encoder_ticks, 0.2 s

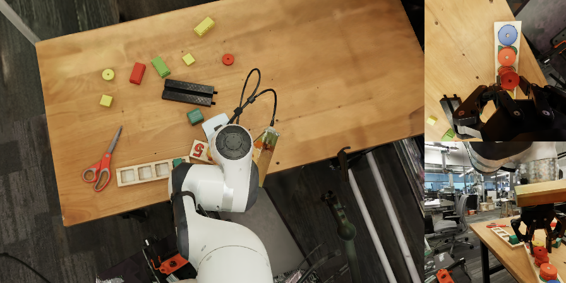R joints -26 -25 -4 -168 -2 150 -74, 312 -180 59, 12 -7 -99, -70 70 -13, 37. Camera 119 -40 1118, 23 -11 -97, -44 -90 0
1747,1758,1998,135,2023,3758,1205,37

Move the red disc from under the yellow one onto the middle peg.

1753,1781,1988,144,2029,3774,1190,1
